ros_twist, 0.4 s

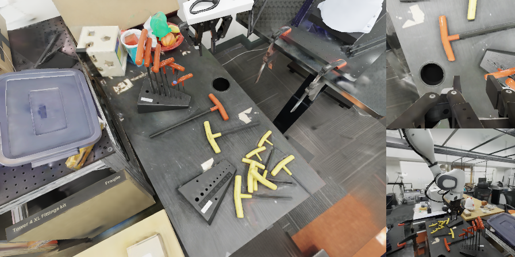R 465 -174 276, -3 12 -99, 88 -47 -9, 34. Camera 808 145 706, -30 -33 -89, -74 67 0

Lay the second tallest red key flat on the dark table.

twist: {linear: {x: 0.119, y: -0.188, z: 0.059}, angular: {x: 0.08, y: 0.16, z: -0.30}}
gripper: {position: 0.034}
